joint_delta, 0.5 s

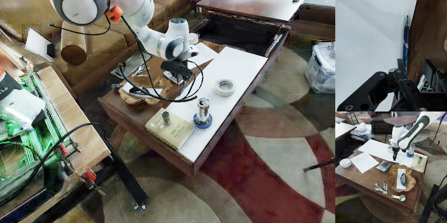R joints -19 82 17 -72 -33 150 -10, 651 -51 72, -1 1 -100, -36 93 1, 34. Camera 190 -613 746, 31 53 -79, 77 -63 -12

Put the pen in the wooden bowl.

R525615497643509485473499
